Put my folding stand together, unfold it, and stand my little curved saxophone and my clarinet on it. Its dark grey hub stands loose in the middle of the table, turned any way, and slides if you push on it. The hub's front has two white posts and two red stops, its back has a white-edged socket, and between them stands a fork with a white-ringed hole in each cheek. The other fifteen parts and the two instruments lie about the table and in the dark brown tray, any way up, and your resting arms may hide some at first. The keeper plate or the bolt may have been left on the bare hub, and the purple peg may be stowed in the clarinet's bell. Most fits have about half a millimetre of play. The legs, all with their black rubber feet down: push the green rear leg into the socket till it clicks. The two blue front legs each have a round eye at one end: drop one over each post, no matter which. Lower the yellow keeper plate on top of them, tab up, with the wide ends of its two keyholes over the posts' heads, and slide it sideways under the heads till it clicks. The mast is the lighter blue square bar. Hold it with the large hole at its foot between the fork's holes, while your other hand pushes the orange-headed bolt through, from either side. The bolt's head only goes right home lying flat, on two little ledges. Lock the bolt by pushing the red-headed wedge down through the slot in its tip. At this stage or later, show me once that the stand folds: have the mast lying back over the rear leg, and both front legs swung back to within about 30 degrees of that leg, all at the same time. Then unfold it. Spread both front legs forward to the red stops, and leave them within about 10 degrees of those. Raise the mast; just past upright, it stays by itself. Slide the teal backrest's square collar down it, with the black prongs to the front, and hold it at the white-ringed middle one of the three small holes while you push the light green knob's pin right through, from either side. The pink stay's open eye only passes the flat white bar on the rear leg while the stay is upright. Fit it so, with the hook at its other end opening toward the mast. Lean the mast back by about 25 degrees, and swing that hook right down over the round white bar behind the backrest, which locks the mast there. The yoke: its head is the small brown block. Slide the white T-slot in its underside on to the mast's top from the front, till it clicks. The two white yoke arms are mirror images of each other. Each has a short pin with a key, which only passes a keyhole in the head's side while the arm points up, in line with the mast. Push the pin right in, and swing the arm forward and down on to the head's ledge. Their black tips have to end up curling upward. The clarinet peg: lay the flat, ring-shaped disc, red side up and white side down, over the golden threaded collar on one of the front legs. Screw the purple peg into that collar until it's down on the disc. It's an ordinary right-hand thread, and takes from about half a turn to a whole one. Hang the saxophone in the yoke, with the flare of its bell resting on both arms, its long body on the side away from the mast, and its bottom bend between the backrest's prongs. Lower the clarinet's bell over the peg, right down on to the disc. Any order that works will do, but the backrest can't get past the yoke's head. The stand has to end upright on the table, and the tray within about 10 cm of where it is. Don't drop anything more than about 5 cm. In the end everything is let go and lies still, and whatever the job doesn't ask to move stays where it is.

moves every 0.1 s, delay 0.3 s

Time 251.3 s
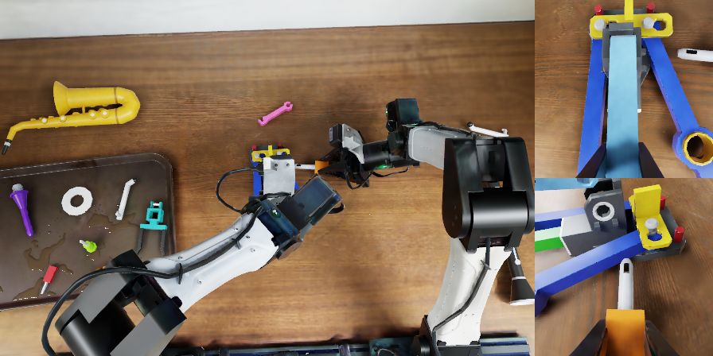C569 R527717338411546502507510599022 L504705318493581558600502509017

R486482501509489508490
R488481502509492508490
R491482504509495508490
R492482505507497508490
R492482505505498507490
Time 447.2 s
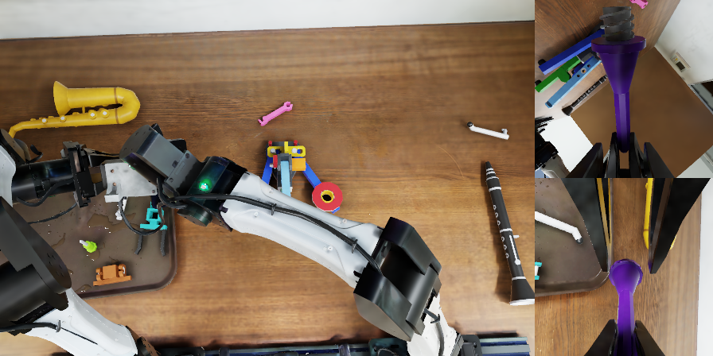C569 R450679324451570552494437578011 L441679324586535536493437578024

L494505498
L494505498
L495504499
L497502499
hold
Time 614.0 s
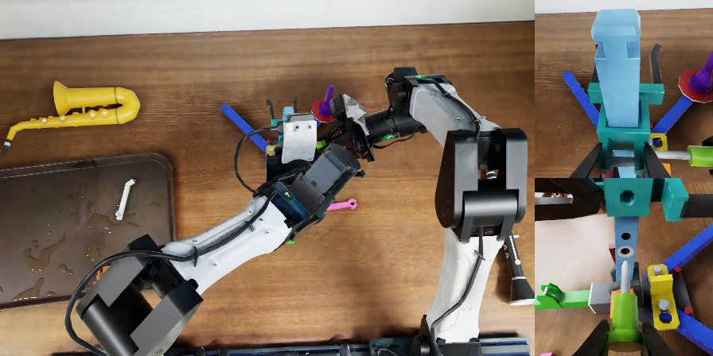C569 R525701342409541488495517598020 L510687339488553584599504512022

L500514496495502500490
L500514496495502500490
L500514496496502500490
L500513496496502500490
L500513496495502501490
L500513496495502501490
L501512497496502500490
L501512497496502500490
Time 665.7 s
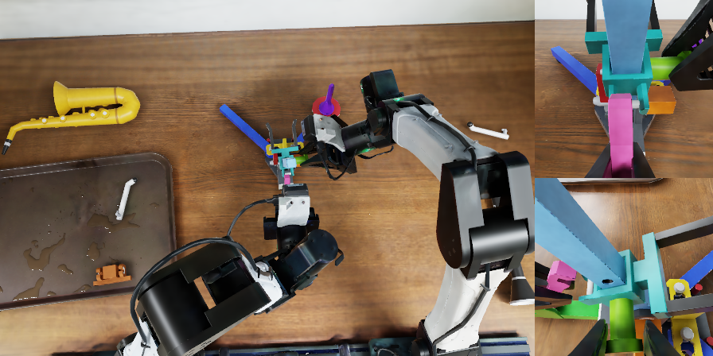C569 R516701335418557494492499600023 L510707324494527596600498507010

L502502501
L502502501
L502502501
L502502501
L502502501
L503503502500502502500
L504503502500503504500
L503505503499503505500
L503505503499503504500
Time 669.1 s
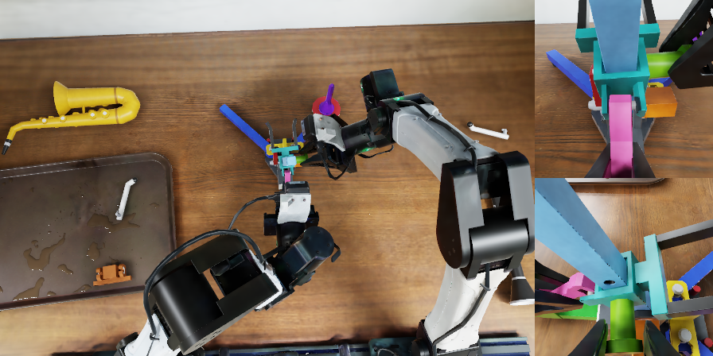C569 R516701336418556494491499600023 L510709326495526597600501505010

L502506502
L502506502
L502506502
L502506502
L502506502
L502506502
L502506502
R500501498 L502506502
R500502496 L502506502
R500502496 L502506502
R500502496 L502506502
R500502495 L502506502
R500502496 L502506502
R500502496 L502506502
R500501496 L502506502
R500500497 L502506502
L502505501
R500498500 L502505501
R500497500 L502505501
R500497500 L502505501
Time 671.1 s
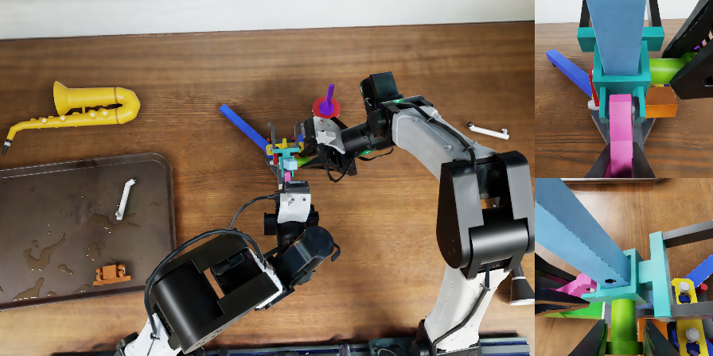C569 R517702334418556493491500600023 L510709326495526596600501505010

R500497500 L502505501
R500498500 L502505501
R500497500 L502505501
R500497500 L502505501
R500497501 L502505501
L502505501
L502505501
L502506501496501501500
L502507501494501501500
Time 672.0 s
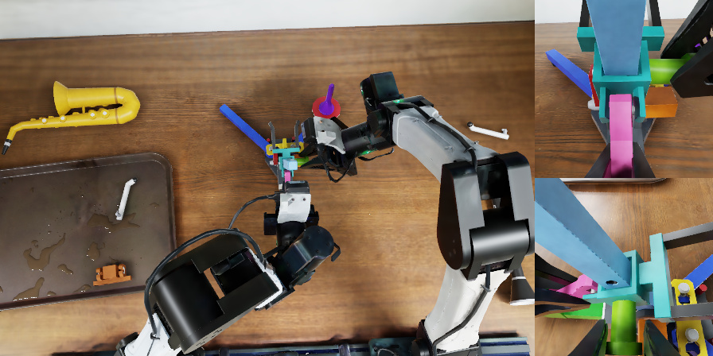C569 R517702334418556493491500600023 L510709326495526596600501505010

L502507501492501500500
L501507500491501499500
L501506500493502498500
L501505500496501498500
L502505500497502498500
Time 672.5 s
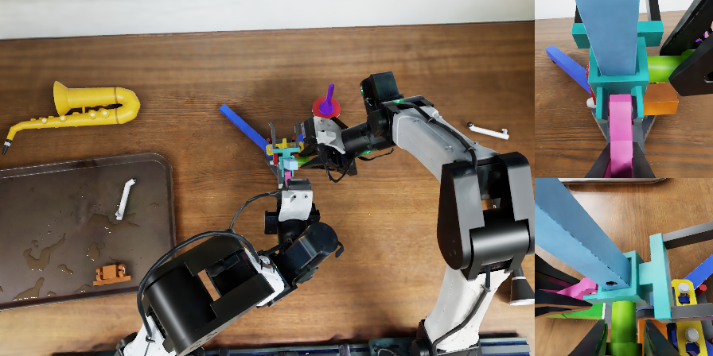C569 R517701334418556493491499600023 L510709327494531595600503505010

L502505500497502498500
L502505500497502498500
L502505500497502498500
L502505500497502498500
L502505500497502498500
L502505500497502498500
L502505500497502498500
L502505500497502498500
L502505500497502498500
L502505500497502498500
R500500501500500499512 L501503500498501499490
R500500501500500499512 L500501500499500500490
R500500501500500500506 L500501500499501500527
L500502500499501500527
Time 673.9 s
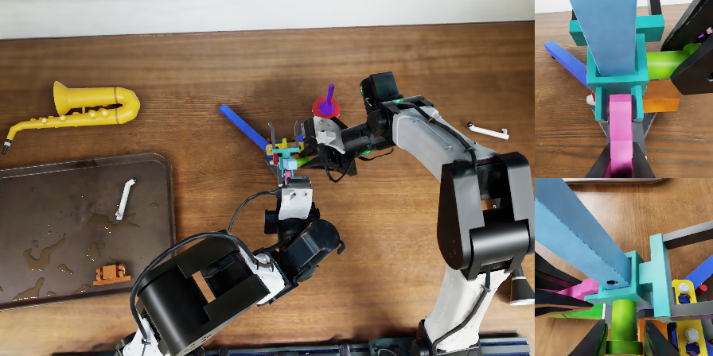C569 R516701334418556493491499600026 L510710327494533594600503505010

L502502499499501499518
L508495499501502497500
L509489501502501496500
L508489501503501496500
L508489501503501496500
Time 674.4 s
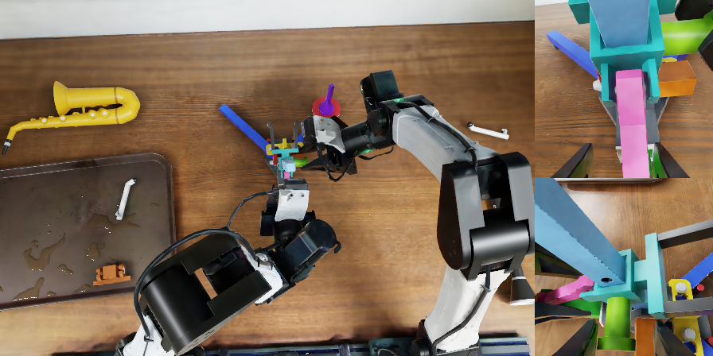C569 R517701335418557494491499600034 L508713326493536593600508505035

L508489501503501496500
L506490501502500496500
L505491502502500497500
L505491502502500497500
L504493501
L504494501
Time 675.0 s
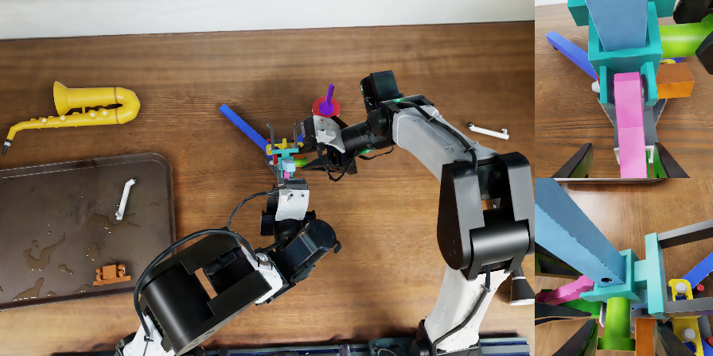C569 R517701335418557494491499600034 L508713326493535593600507505035

L504496501
L503497502
L501498501
hold
hold
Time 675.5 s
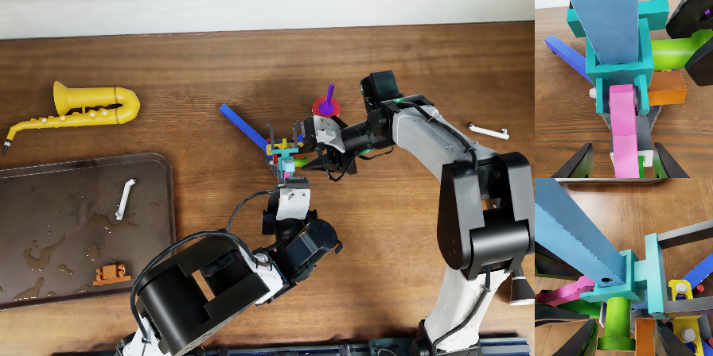C569 R516701335418557494491499600034 L509711326494535594600505505035

hold
R512494501 L501496489
R523486503 L503492477500501500500
R531479506 L502488467
R537477510506501502500 L495490463
R535475502502504505500 L482497469494496500500
R533471495497507507500 L473501476488494499500
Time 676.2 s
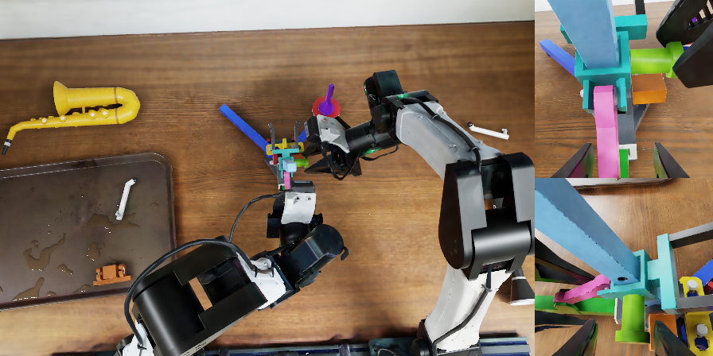C569 R520698333418556490491505599034 L513708323497534594600503502035

R521476496499506506500 L477501487491494496500
R516472491498508507500 L477501488488495493540
R515471481494510509500 L470507485482497496540
R517471470488512510500 L462504484478497494519
R516473468485513511500 L458505484477496493500
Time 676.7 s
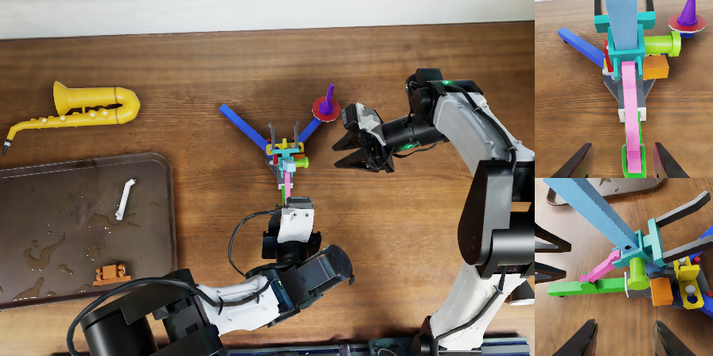C569 R532690332414551493499513599034 L509704312495543590600506503046

R510482477489510508500 L468511486482498495500
R509485480491509508500 L468515485482499496500
R510485478489510508500 L461517483479499499500
R510486480490509507500 L461515484481499500500
R507491487494506504500 L463513485481500499500
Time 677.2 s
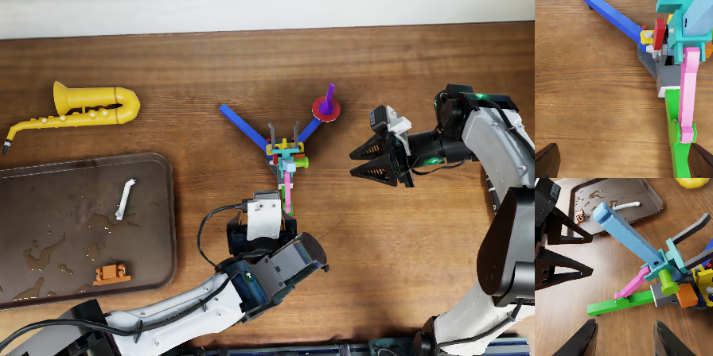C569 R537680323408540498510526596034 L497700307495561579600500506075

R504497493497503502500 L459516482479502500500
R503501494498502501500 L459517482480502501500
R503502495 L461516482480504501500
R503502495 L460517480478504501500
R503502495 L461517480479505501500
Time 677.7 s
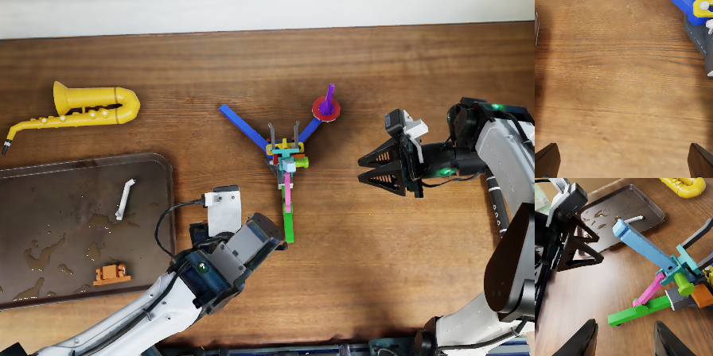C569 R539675319406534502515535593034 L481699304494576565599497513075

R502501496 L464515481479506499500
R501501497 L464513482479506498500
L470511484481506498500
L472506488483507496500
L470503490483507495500
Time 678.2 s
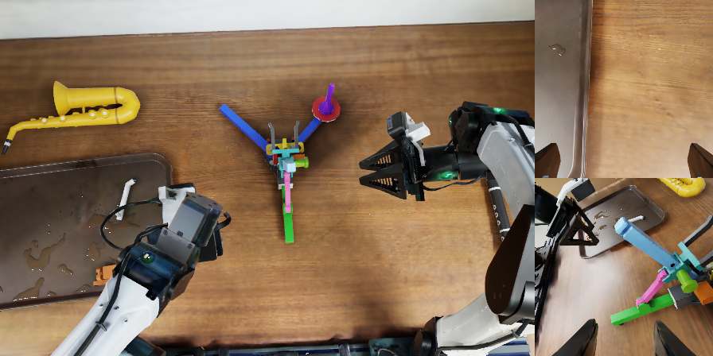C569 R539676318406534503516536592034 L463701298493589545598499517075

L473504491484507496500
L473507491483508495500
L470508489482507495500
L473507490484506495500
L473508490483506495500
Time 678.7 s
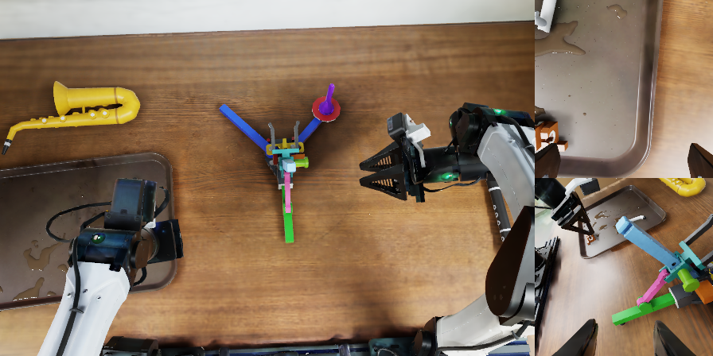C569 R539676317406534503516537592034 L447702294494597525598501519075

L473508490482505495500
L477509492484504495500
L480509492486504495500
L482509491486503495500
L483510490486503496500
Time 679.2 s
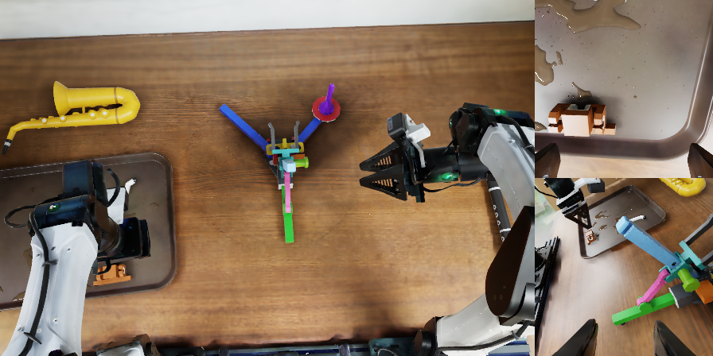C569 R539676317406534503516537592034 L434704290498600503598502519075

L486509491488502496500
L490507492491502497500
L492507492491501498500
L493507492491501498500
L492509491490500497500
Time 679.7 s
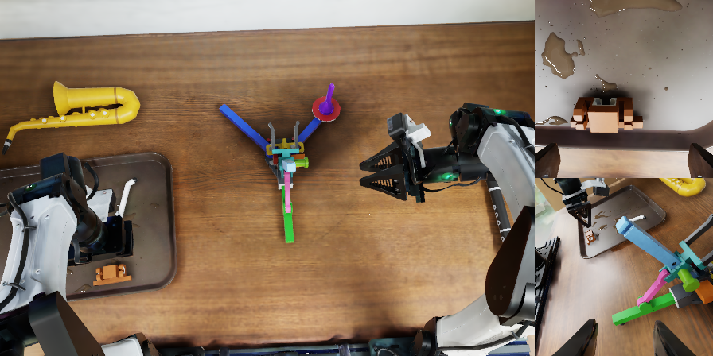C569 R539676317406534503516537592034 L427707288502599489598500518075

L491509491490500497500
L491509490489500497500
L493507491490500497500
L495506492493500498500
L497504493495501498500
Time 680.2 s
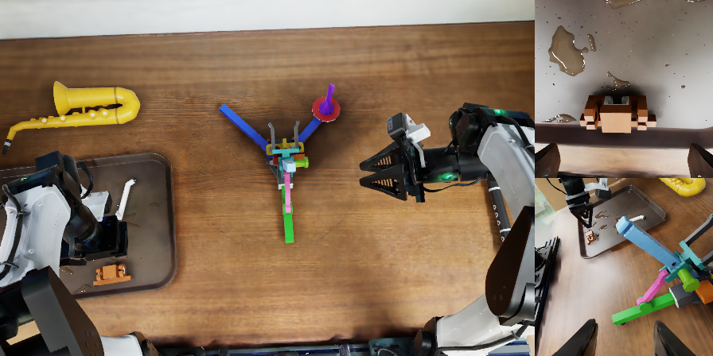C569 R539676317406534503516537592034 L425709287503598481598501518075

L498504493496501498500
L498504494496500498500
L499504494496500498500
L499503495496500498500
L500502497
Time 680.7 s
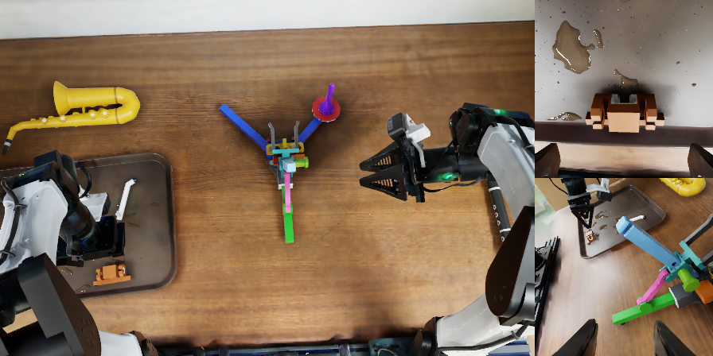C569 R539676317406534503516537592034 L423709286503597477598501518075

hold
hold
hold
L501510498
L501517496
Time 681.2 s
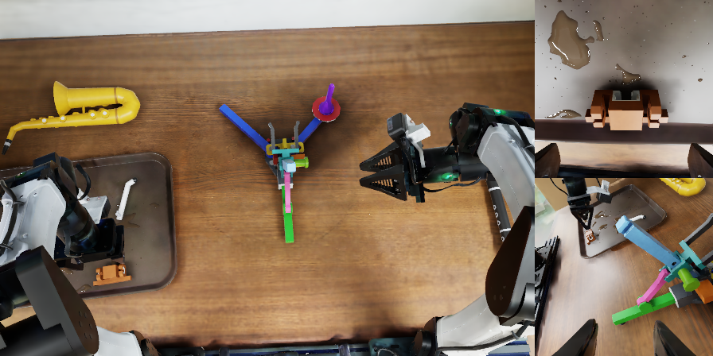C569 R539676317406534503516537592034 L423710285505596473598500518075

L502518494
L505519487498500498500
L505519487
L506519487
L506517488498501498500
L506515489498501498500
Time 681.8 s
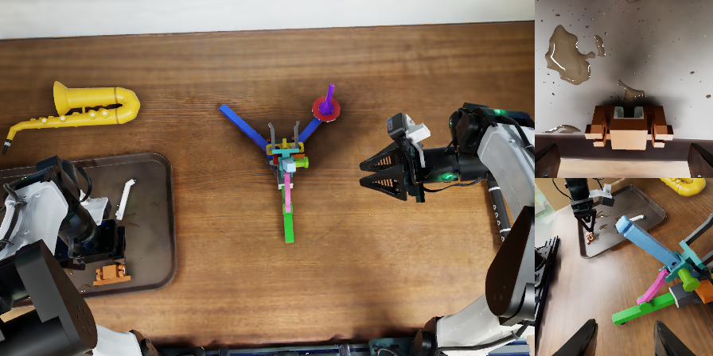C569 R539676317406534503516537592034 L423714285504597475598500518075

L506513489
L506513489
L506514489
L505514489497499499500
L505511489497499499500
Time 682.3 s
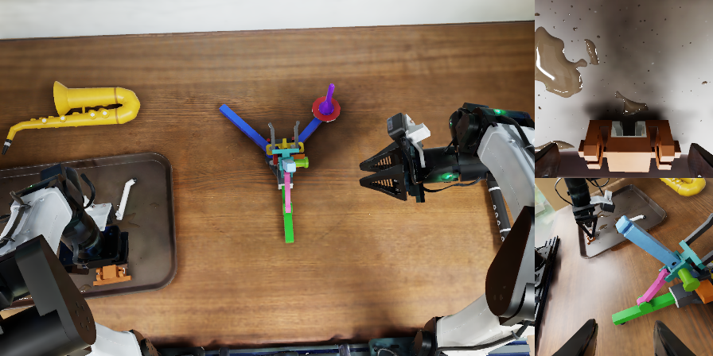C569 R539676317406534503516537592034 L423719284504597476599500517075

L505508490
L505506491
L505506491
L505506492
L504505492
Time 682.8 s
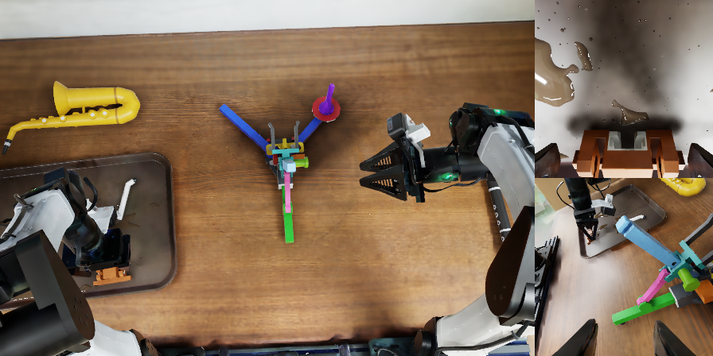C569 R539676317406534503516537592034 L423721283505597475599500517075

L503504494
L502502496
L501501498
hold
hold
hold
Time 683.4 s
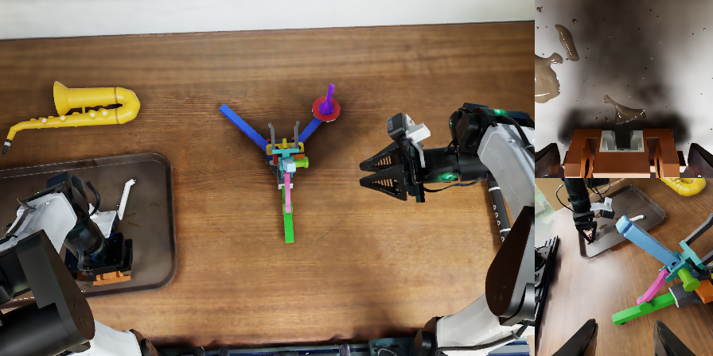C569 R539676317406534503516537592034 L424722281505596473599499517075

L500500500500500500464
L500500500500500500464
L500500500500500500469
L500500500500500500469
L500500500500500500469
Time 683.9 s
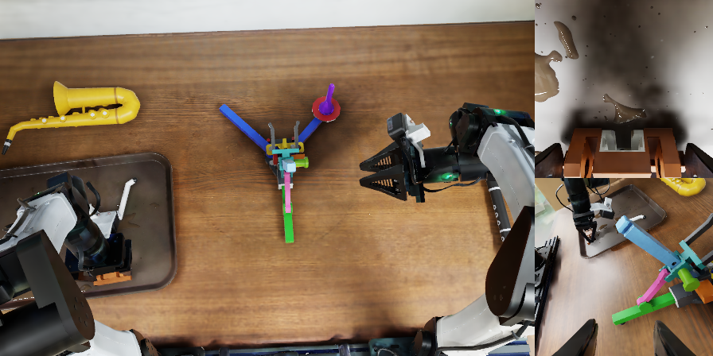C569 R539676317406534503516537592034 L424722281505596473598499517071

hold
hold
hold
hold
L500500500500500500514
L500500500500500500505
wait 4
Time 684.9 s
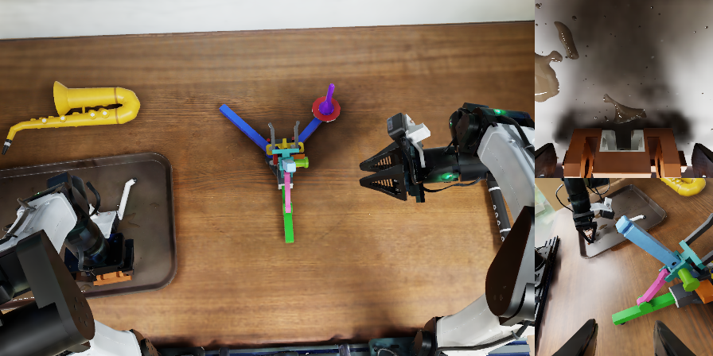C569 R539676317406534503516537592034 L424722281505596473598499517077

hold
L500492502
L501484505
L499476509
L496471517504501501500
L495468521506501502500
L496468520506501502500
L497477517505501502500
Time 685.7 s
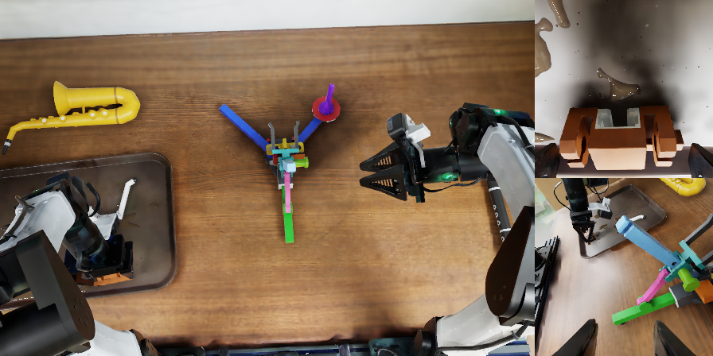C569 R539676317406534503516537592034 L425719280507595469598498518075

L498485514505501501500
L499490511504501501500
L500490510504501501500
L500490510504501501500
L500490510504501501500
